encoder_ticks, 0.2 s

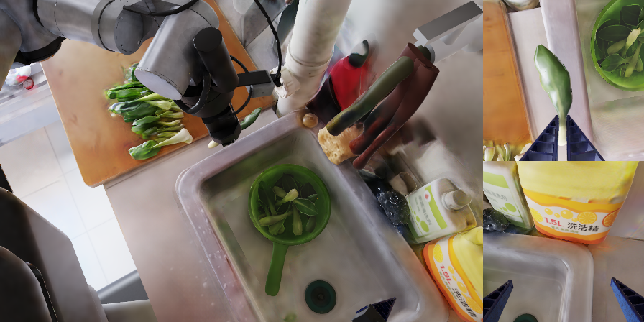R joints -10 -8 -6 -138 -15 87 -93, 437 -217 252, 80 13 -59, 17 -99 1, 103. L joints -37 69 -29 -122 69 87 45, 350 237 202, 22 -11 -97, -16 -98 7, 10. Camera 227 -32 854, 17 30 -94, 87 -49 0
1930,1952,1981,475,1881,3037,990,103,1621,2830,1718,655,2829,3037,2561,10

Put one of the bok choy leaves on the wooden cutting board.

1930,1952,1981,475,1881,3037,990,103,1695,2886,1739,783,2828,2964,2607,5
